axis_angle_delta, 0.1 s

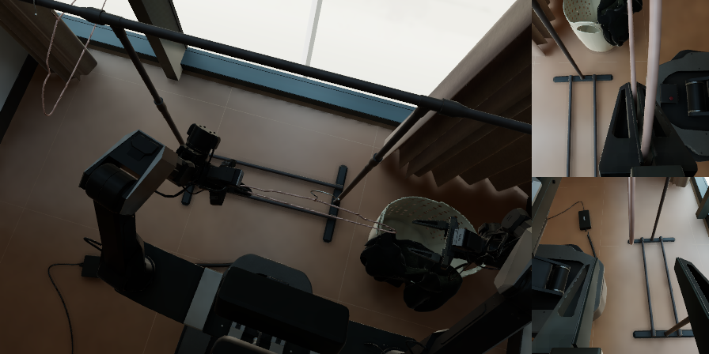R 287 -265 935, -4 94 -34, 100 4 1, 59. L 265 139 890, 3 -81 -59, -100 -5 1, 5. Camera 100 31 1821, 23 8 -97, 33 -94 0

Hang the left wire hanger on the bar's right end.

right position: 0.2 2.1 -1.2; rotation: 0.09 0.29 0.95 0.6; gripper: 4.6
left position: 0.0 0.0 0.0; gripper: 0.0
